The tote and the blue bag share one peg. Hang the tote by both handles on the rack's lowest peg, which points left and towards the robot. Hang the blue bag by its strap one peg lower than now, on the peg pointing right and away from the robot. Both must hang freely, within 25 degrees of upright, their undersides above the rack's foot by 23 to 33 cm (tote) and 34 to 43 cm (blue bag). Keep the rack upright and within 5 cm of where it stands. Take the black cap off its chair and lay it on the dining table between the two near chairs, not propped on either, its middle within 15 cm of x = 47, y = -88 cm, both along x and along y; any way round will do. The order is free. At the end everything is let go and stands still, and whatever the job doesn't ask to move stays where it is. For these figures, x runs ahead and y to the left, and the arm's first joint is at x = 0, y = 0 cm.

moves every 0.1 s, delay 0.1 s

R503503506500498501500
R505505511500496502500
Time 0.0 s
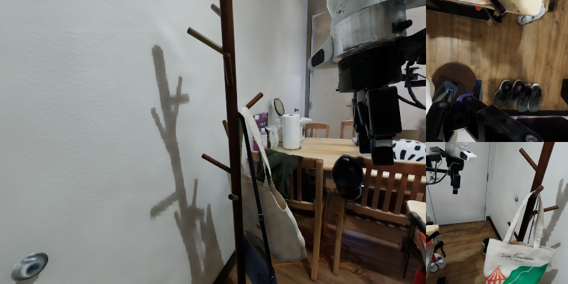C514 R560533323504598482449487415088e669440298

R510511524501492504500
R515515535501489506500
R515514534501490506500
R517514537502489507500
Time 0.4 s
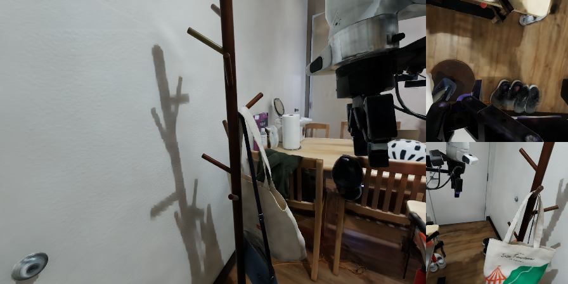C514 R562536328503598482455485412088e670440299

R518514539502488508500
R520516542503486509500
R517512534502489508500
R518513534502488508500
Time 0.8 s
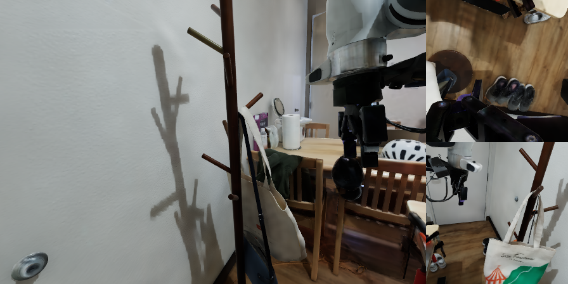C514 R567541339499598482466483408088e671441299

R518514536503487508500
R520516541503486509500
R517512533503489507500
R517513534502489508500
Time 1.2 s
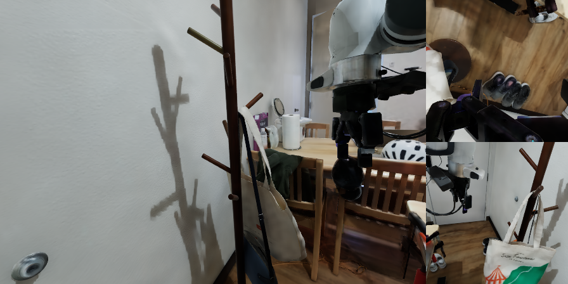C514 R572546349494598482478482404088e672441300

R517514536503487508500
R519516541503486508500
R516514534502489506500
R516515535502489506500
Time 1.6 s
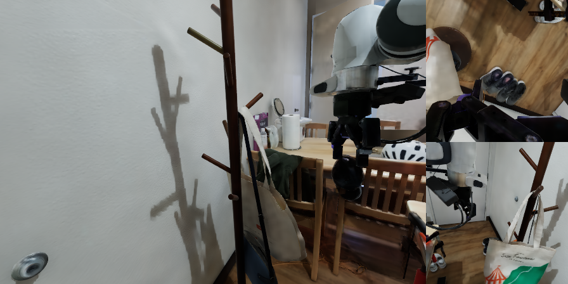C514 R577550358489598483490482402088e673441302

R516517538502487507500
R518519543503486507500
R515516536502489506500
R516517536502488505500
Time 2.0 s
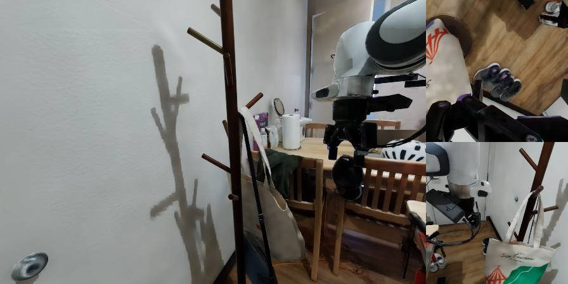C514 R581554368484597482502482402088e671440305

R516517539502487506500
R518518545503486506500
R515513539503489505500
R515514540503489503500
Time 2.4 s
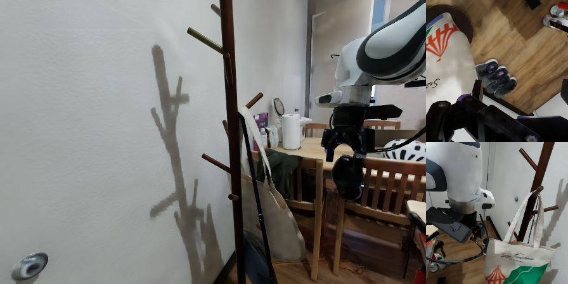C514 R586559377479596481514484402088e668438310

R516515542504488502500
R517517546505487502500
R513515538504490501500
R515516539506491499500
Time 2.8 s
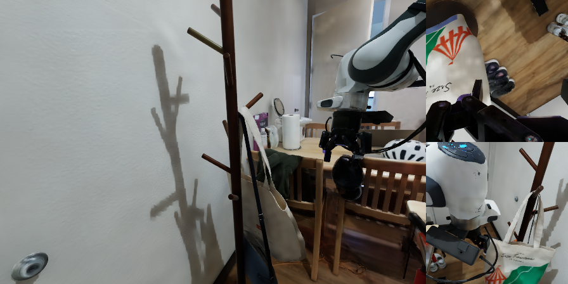C514 R592564387478596481524487404088e663436316

R516518540508492498500
R519520543509492497500
R516516536508493497500
R518517537509494495500
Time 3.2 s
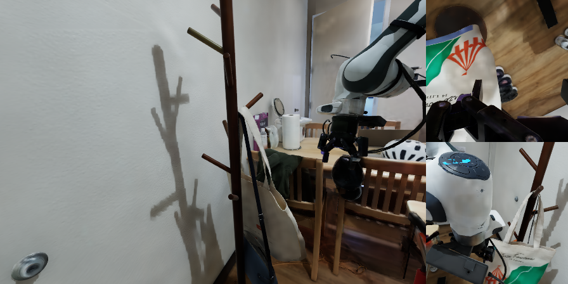C514 R597569396480597486530493405088e657435322

R519517539511495493500
R523520542512495492500
R519516535510495493500
R521517536510495493500
